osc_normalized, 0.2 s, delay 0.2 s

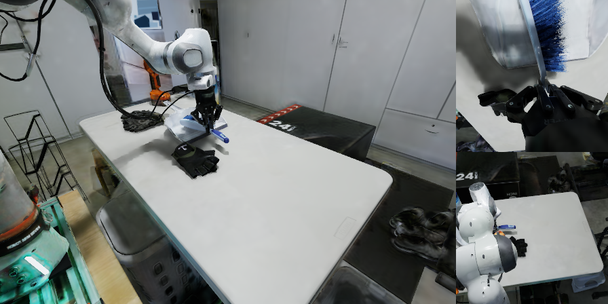R 612 27 48, -2 -10 -99, 99 -12 -1, 15. Camera 143 -598 437, 56 63 -54, 73 -68 -4

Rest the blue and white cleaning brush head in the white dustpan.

[0.000, 0.000, 0.000, 0.000, 0.000, 0.000, 0.99]
